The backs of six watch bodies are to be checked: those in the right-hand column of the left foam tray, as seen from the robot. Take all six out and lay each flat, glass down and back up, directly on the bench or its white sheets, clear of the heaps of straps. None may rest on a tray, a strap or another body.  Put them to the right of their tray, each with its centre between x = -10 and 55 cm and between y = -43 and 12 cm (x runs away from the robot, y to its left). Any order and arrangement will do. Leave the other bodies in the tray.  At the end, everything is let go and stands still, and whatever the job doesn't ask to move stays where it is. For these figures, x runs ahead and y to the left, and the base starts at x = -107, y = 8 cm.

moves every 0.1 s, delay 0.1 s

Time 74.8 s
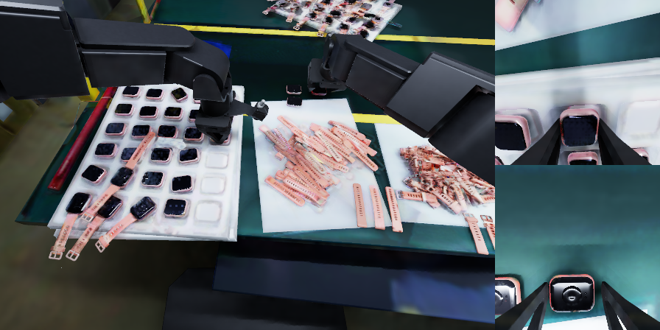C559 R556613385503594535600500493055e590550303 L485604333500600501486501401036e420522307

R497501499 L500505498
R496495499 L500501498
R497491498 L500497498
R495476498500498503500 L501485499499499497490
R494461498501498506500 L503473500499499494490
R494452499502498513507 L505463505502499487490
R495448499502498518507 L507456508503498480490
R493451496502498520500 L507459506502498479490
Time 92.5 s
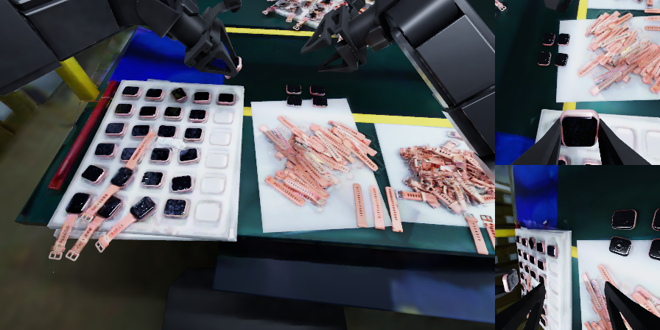C559 R535573365433570526572569500061e607556290 L496571355570571508505506400035e409527300

R473466492501496520500 L516466495503499479490
R477466493500497520500 L516466494503499479490
R477466493500497521500 L515466494503499479490
R478465493500498520500 L514465493503499480490
R479465493500497520500 L513464493503499480490
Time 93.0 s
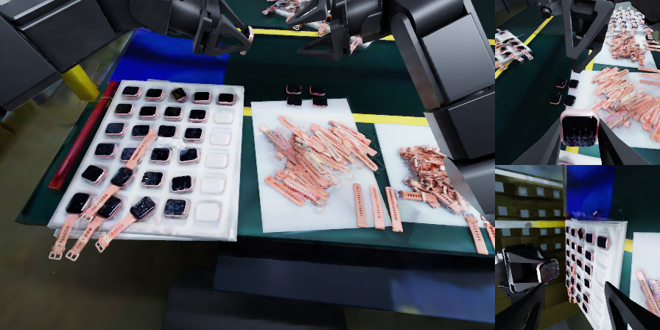C559 R522559362411542520543590501061e601564289 L502557357590541515514504401035e406534297

R481463493501497520500 L513463491503500479490
R484466495500498520500 L512465491503499479490
R487469495500497520500e473520498 L512468490503499479490e501525492
R492478497500498516500e476517497 L510475487503501484490e502522493
R494484498500499513500 L510479488503501487490
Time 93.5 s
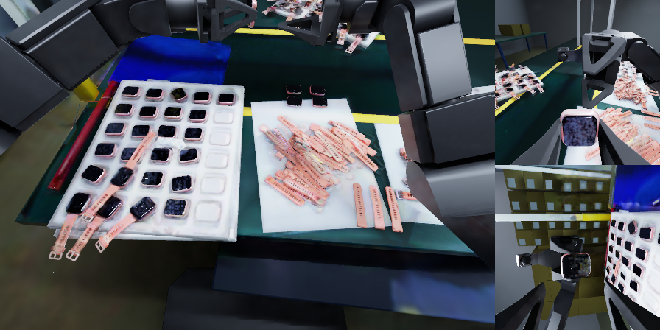C559 R513544359402509515510600501061e591572289 L504546359597509523523499403036e405542294

R500493500500499507500 L510482487504503493490
R503497501 L508484487504503497490
R502498500 L507486488503503498490
R502497499 L507486487503504498490
R501497499 L507486488503503498490
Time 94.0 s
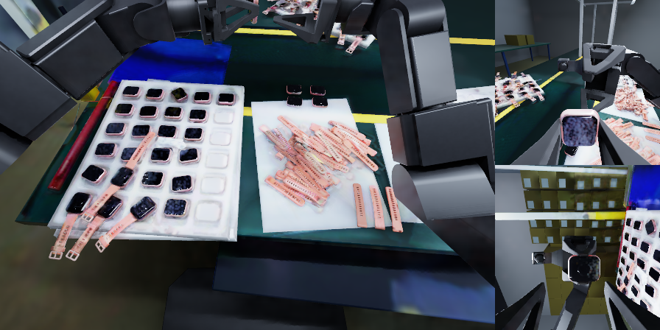C559 R512542359401501514501600501061e586575288 L505544359597502524525498403036e406545293

R501497499 L506487489503503498490
R501497499 L505490490503503499490
R501498499 L503495496
R501498500 L502496498
L501497498
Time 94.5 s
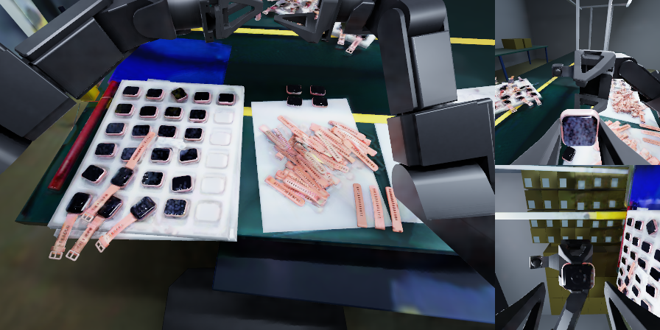C559 R513541359401501514501600501061e586575288 L506542357597501522522500403036e406545293

L501497499
hold
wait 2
R489500497
R477502494
R472501491
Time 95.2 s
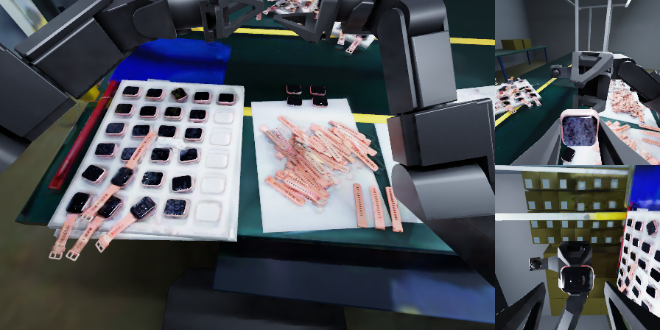C559 R512541359401500515500600501061e586575288 L506541356598500522522500402036e406545293

R473502490
R483504494
R488503496
R493503498
R494503497
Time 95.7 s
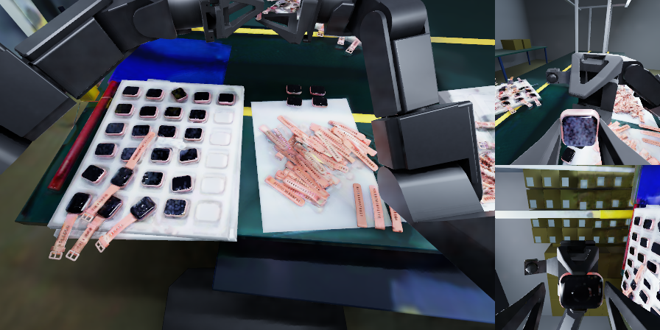C559 R504540357401499514499600501061e581577289 L506541356598500522522500402036e406545293

R495503498
R496503498
R496504498
R496504498
R496502498499500499472
R498501499500500499472
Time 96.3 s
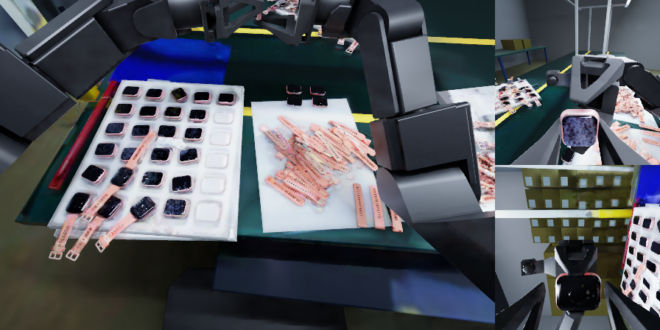C559 R503541356401500514500600501056e581577289 L506541356598500522522500402036e406545293

R499499499501500500484
R500499500501500500492
R499499499500500500492
R500499500500500500492
L500502500499500500515
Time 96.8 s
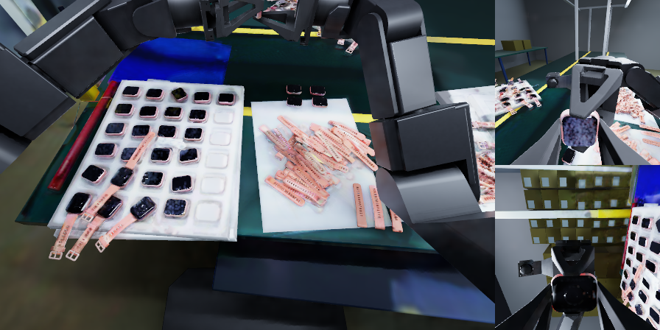C559 R503541356401500514500600500043e581577289 L506541356598500522522501402036e406545293

L500502500499500500515
L500502500499500500511
hold
hold
hold
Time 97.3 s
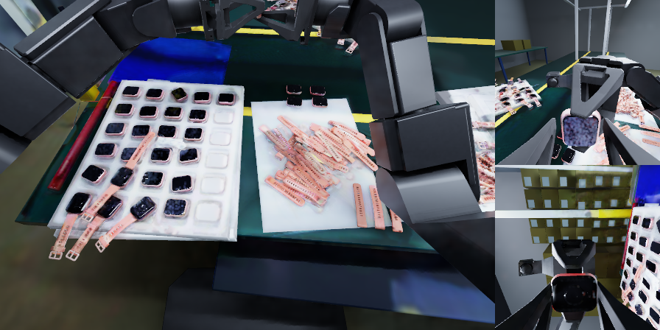C559 R503541356401500514500600501043e581577289 L506541356598500522522500402048e406545293

hold
R506501502500501497490 L496501499500500504500
R512502503500501495490 L492501499499501508500
R524506507501502489490 L485502498500502512500
R537507512503503484490 L477503499501502515500
R535505512503503486490 L476504501500500512500
R532509512501503487490 L479510503500499512500
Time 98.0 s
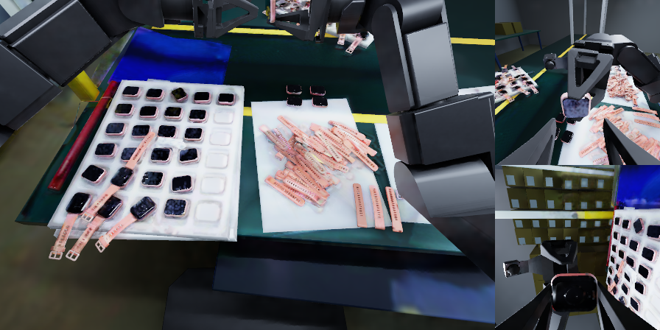C559 R511544358402514515515599502042e588572290 L503542355597516518518502402048e404540294

R531516512500503485490e523483501 L481516503499501515500
R527514511500503487490 L482514505499500513500
R532513513501504487490 L481513512499498512500
R533517514501503484490 L478521515498498515500
R529515512500503487490 L480520516498497513500
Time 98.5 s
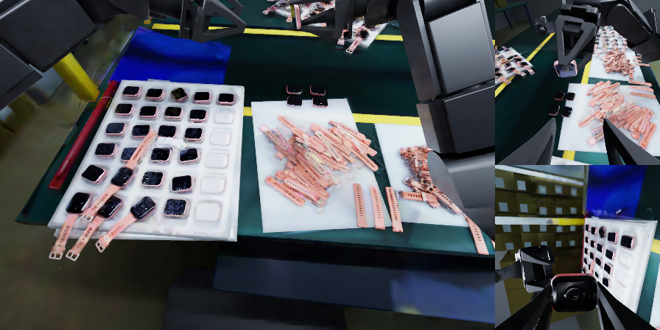C559 R522550362408536518537593503042e598565291 L499548353592538512511505401048e402533294

R530515513501504487490 L482519518499497512500
R532520513501503485490 L484522516498498515500
R529517512500503488490e520477500 L484521517498497513500
R531517513500504487490e520476500 L490519515499498512500
R534520513501503484490 L490523515499498515500
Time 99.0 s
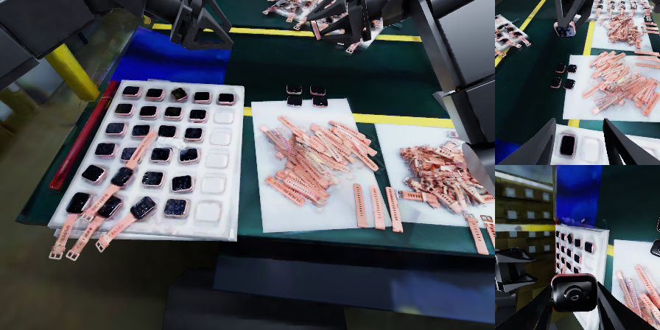C559 R534559367419555522557582504042e606556291 L493557356581557511510505401048e404528297

R528517511500503487490 L490519515499498513500
R528519511500504487490 L490519515499498513500
R531522512501504485490 L489523516499498515500e515497510
R529518511500503488490 L491520514499498512500e514499509
R530519511500504487490e509482501 L493519513498498512500
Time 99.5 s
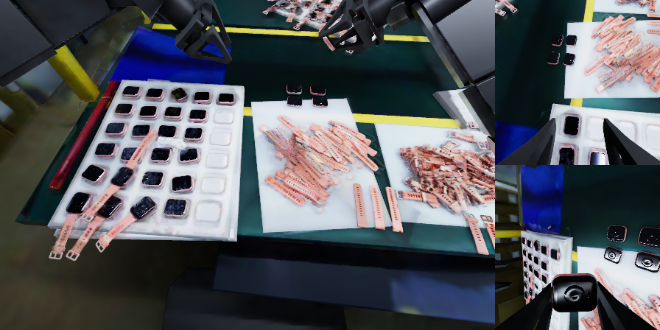C559 R545569372435572526575566504042e610550292 L492567359566575508506506400048e409525301

R531522513501504485490e508482502 L489524513498499516500
R529518510501503487490 L491519514499498512500
R529521510500504487490 L492518515499498512500
R530525511501504485490 L488523514499498516500
R526520509500504488490 L491520514499498514500
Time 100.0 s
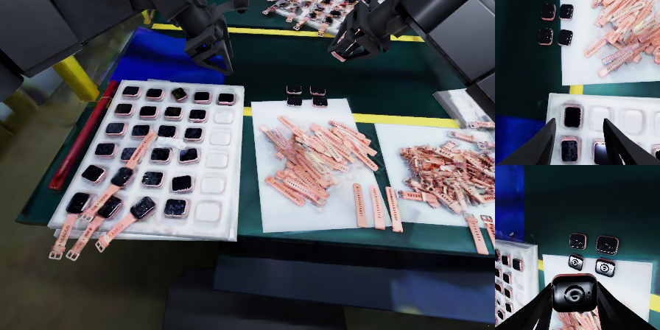C559 R555580376454584529588547502042e611545293 L491576361549587505501505400048e417524306

R525522508500504488490 L493519512499498513500
R527524511502503485490 L489521513499498515500
R522521508500503488490 L490518512500498513500
R520523507500504488490 L491518512500498513500
R516523508501503487490 L489518511500498514500
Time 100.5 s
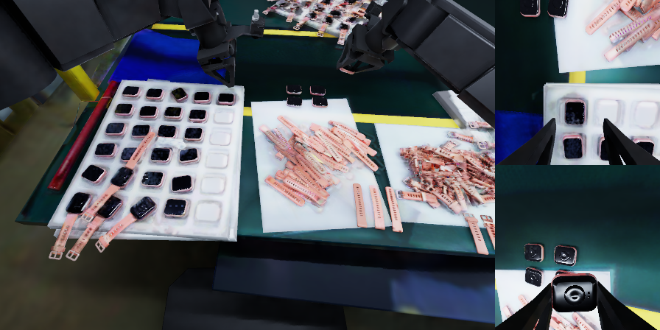C559 R566592380476591533596526498042e610544294 L492586362528596502497503400048e427523310

R511524506500502489490 L490518511499498513500
R508514504500501493490 L491510509500497508500
R508512502500502494490 L489508510500496507500
R509513502501502493490 L488509509500497508500
R505515501500501494490 L490510509500498508500
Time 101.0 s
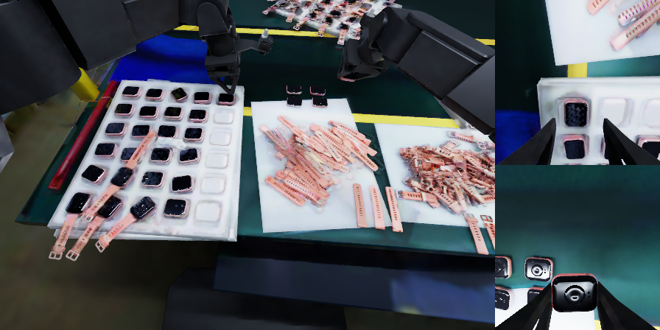C559 R570600383491593535599511496042e606544297 L491592363514599500496501400048e435523312

R503513501499501495490 L492508508500498506500
R505512500499502496490 L490507508501497505500
R505511500500502496490 L487507508501497505500
R506511500500501496490 L489507506500497505500
R504512499499501497490 L490507507500497506500
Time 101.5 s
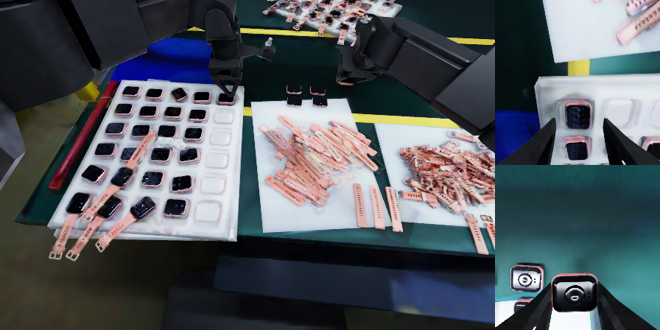C559 R571604384498593536600504495042e604545298 L491594364506600500494501400048e439523313

R505511499499501497490 L492507506500498505500
R504508499 L491506506500497503500
R504505499 L489504506500497502500
R504504499 L488503506500496502500
R503504499 L489503506500496502500
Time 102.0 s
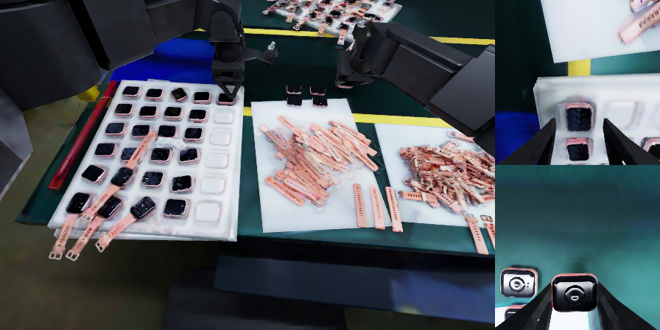C559 R571606384501594535600501495042e603546298 L492595364503600500494500400048e441524314

R502503499 L489503506500497502500
R501502499 L490503506500497502500
L492502504
L497501502
L498500501
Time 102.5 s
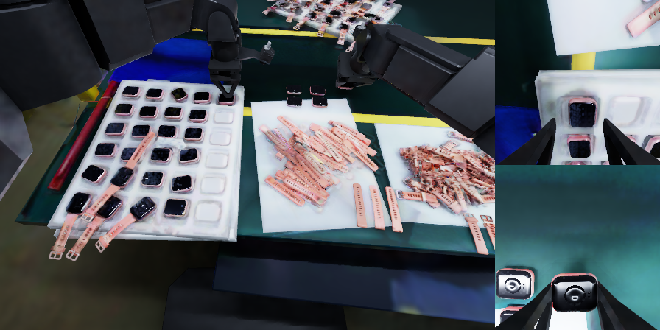C559 R572607383502594535600500494042e602546298 L489596365501600500496500400048e441524314

L498500501
hold
hold
R500503500 L496507500500501500500
R500506500 L494513499
R500507500 L493515497499501500500
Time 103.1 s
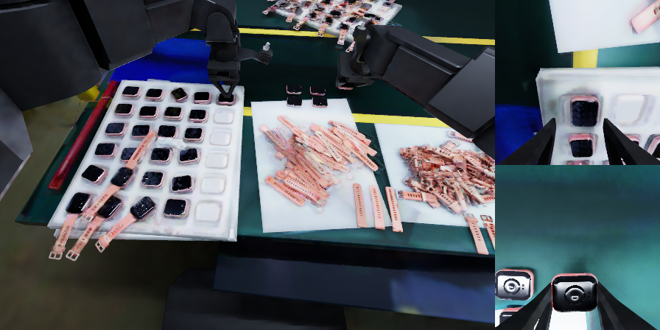C559 R572608384502594535600500494042e602546298 L488597366501600501496501400048e441524314

R500508500 L495515496
R500508500 L496511498499501500500
R500507499 L497507499
R500506499 L499506499
R500504501 L501507498
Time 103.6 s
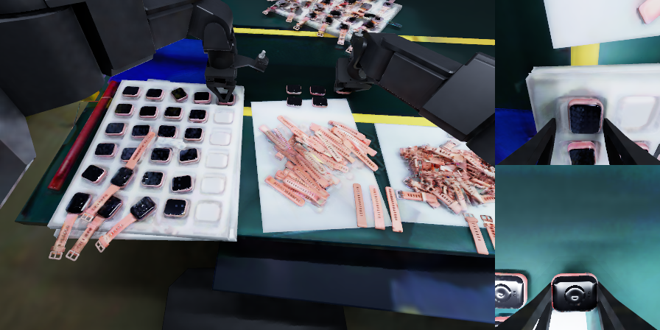C559 R572611383502594535600500494042e601548298 L486601366501600501494501400048e442525314

L501507497
L502507497
L502506497
L502505497
L502505496
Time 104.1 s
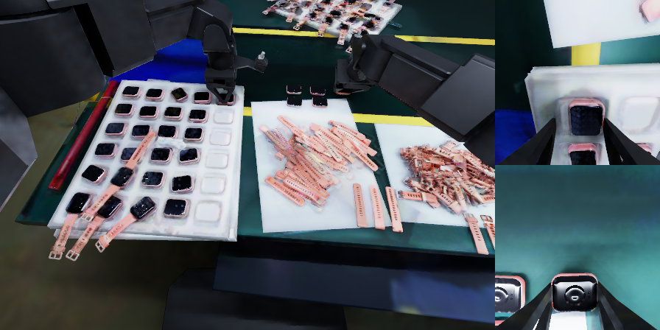C559 R572612384502594535600500494042e601548298 L486602366501600501494501400048e442526314

L502505496
L502505496
L502505496
L502505497499500500490
L502505497499501500490
L501505497500500500494
hold
L499496501
L501497500
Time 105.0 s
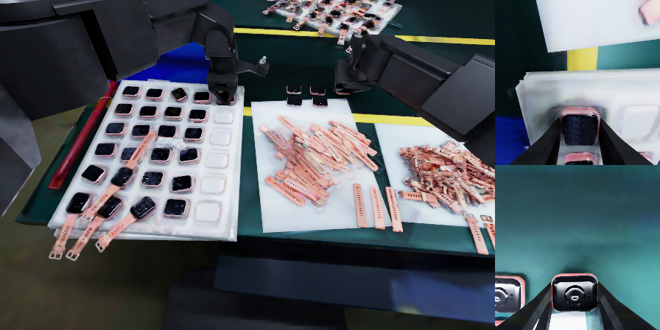C559 R572612384502594535600500494042e601548298 L487604365501600500494500400037e442527314

L502498500
L501500500
L500502500
L500504500
L499504499
L498504499
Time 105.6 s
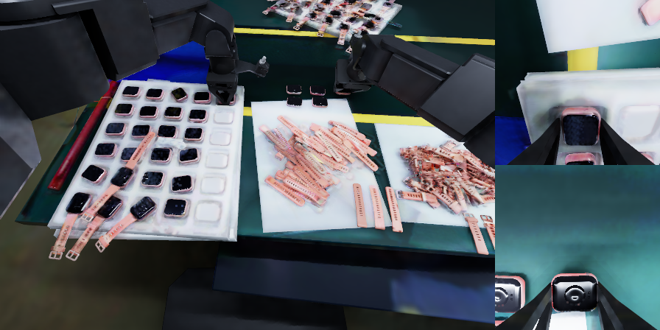C559 R572612384502594535600500494042e601548298 L487604365501600500493501400039e442527314

L498504499
L499504499
L498504499
L498504499
L498504499
L498504499
R500499500500500500515 L498504499499500501487
R500499500500500500515 L498504499499500501487
R500499500500500500512 L498504500500499500491
L498504500500499500491
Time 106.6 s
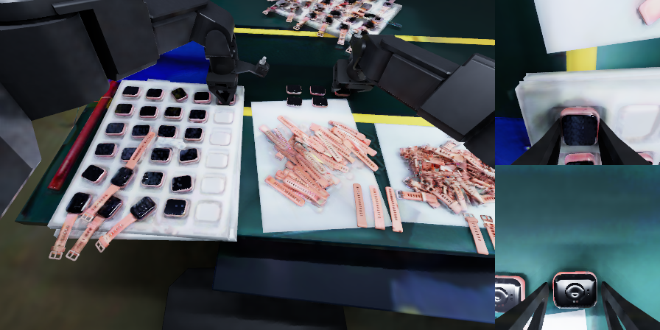C559 R572612384502594535600500494055e601548298 L487604365501600500493500400035e442527314

L498504500500499501491
L498504500
L498504500
R500494500 L498500500
R500488500 L498496500
R497473499501500502500 L500485499500499497490
R491459499501499505500 L503474499500500493490
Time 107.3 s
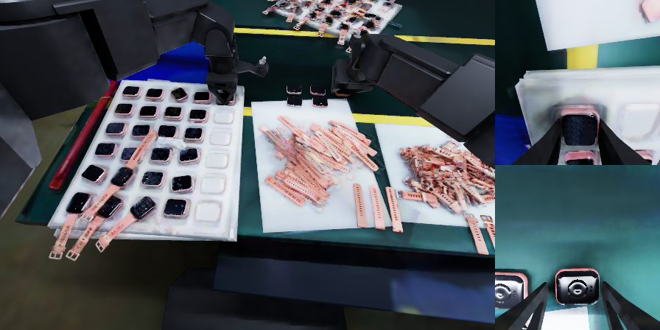C559 R571611382502594533600500494056e602548298 L487604365501600500494500400035e441527313

R489451498502497512507 L504466499502500487490
R486452496502498518507 L507458501504499481490
R483459492501498520500 L510457498504499478490
R477463490500497520500 L512459495503500478490
R473465488500497520500 L515460493503500478490
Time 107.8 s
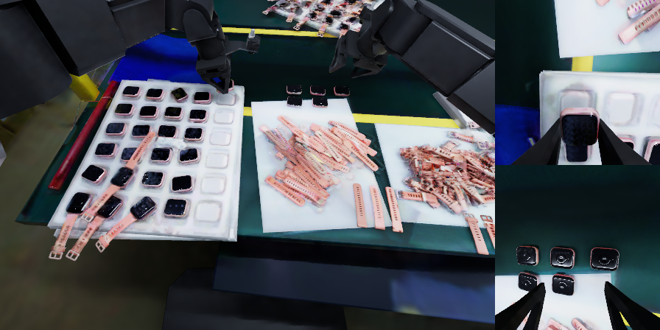C559 R562592379476592532596526497061e608544295 L488592364525597502500502400035e429525310

R472471485500497520500 L515461492504500478490
R473474484499497519500 L515462490503500478490
R473474484499497519500 L514466487502500478490
R471473486500498520500 L516467487503500478490e476516486
R469474485500497520500 L516466486503500479490e478518486
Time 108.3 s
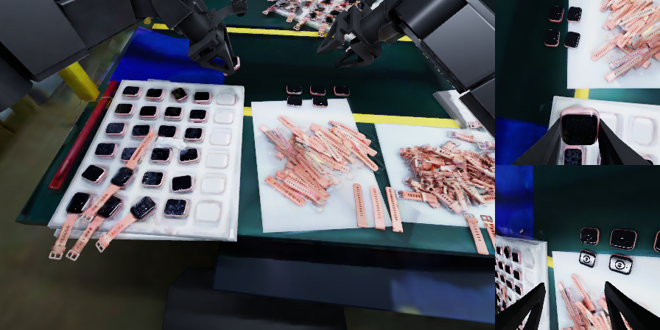C559 R547578372444578528581559501061e610549292 L493577363558581508506505400035e417527305

R469476485499497519500 L518464486503500478490
R464474485500497520500 L517463486503500478490
R463471486500496521500 L515463487504500478490
R466472485499496520500 L514464487504500479490
R469470488500497520500 L514464488503499479490
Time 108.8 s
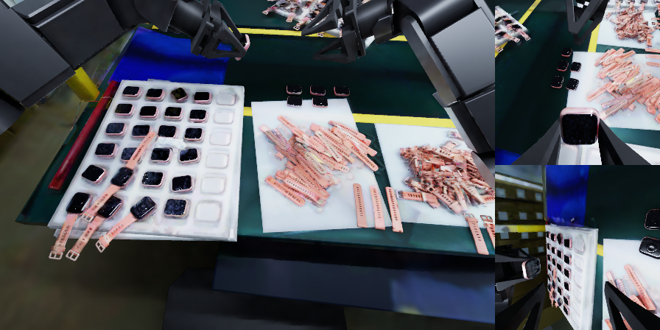C559 R532565365419554522556583502061e607558289 L500563360583554513513504401035e409535299

R470468487500497521500e479525497 L514463488503499479490
R471468488499497520500e476524498 L513462489504500479490
R471465489499497521500 L512461489504500479490
R477465492500497521500 L510463492504499479490
R484468494500497521500 L509466491504499479490
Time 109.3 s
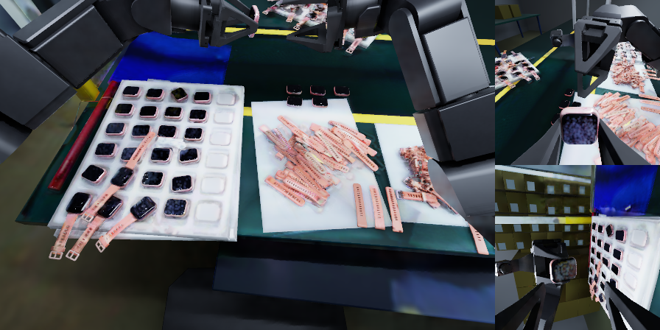C559 R517549360404522517523597502061e597568289 L505549358596521519520501402035e407543295

R490480497499499516500 L507475492503500483490
R494488499498499512500 L506480491503501487490e504518495
R499495499499499506500e486511497 L507484492503501493490e505512498
Re491507498 L507485492503502496490
L506486491503503498490
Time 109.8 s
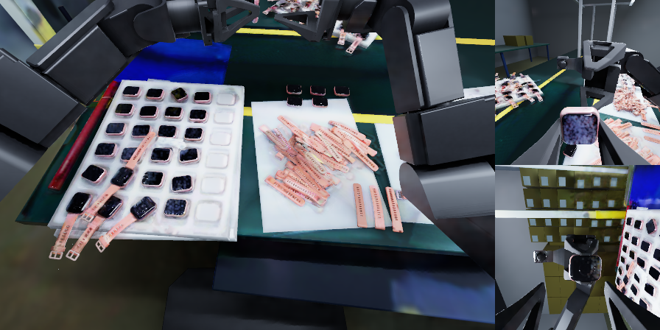C559 R513541358401502514502600502061e589573288 L505544359597502524524498403035e408551292

L505486492503502498490
L505486493503502498490
L505486492503502498490
L504489495
L503493496
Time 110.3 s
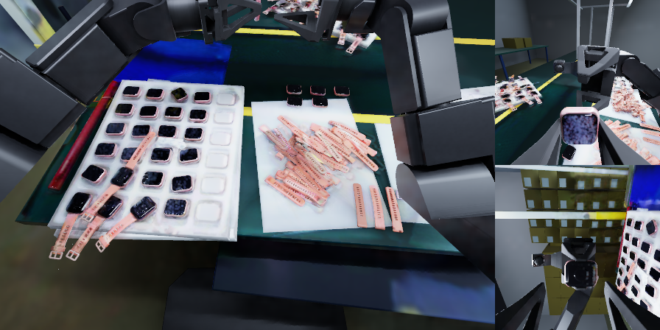C559 R513541358401501514502600502061e588574288 L506542357597500522522499403035e408551292

L501496498
L500498500
hold
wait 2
R488501498
R477502495
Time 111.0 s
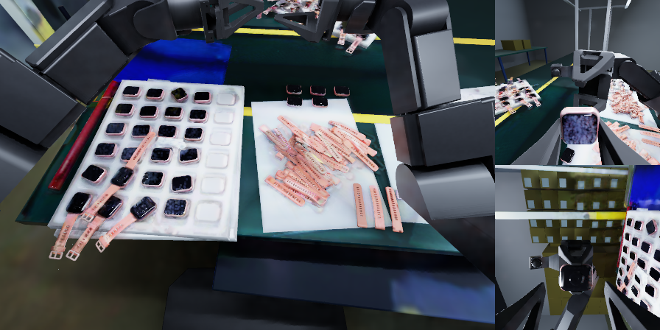C559 R513541359401501515501600501061e587574288 L506541356598500522522500402035e408551292

R472501492
R473499491
R482498493
R488498495e490504500
R493499496e492503500
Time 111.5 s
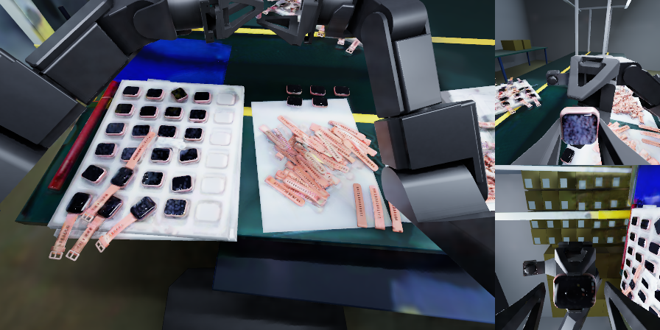C559 R505542357401500515500600500061e583576289 L506541356598500522522500402035e408551292

R494498495
R497496497
R498496498
R498497498
R498496498
R498497499501500500472
